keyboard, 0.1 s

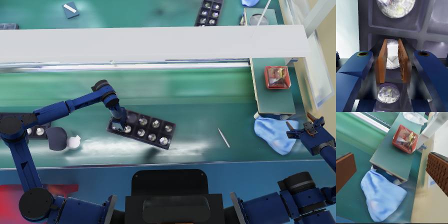R 519 937 351, -5 60 80, 88 -35 32, 75. L -225 1256 424, 0 100 0, 17 0 98, 12. Camera 1295, 0 93 38, 100 0 0

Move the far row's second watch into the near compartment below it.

L> z13
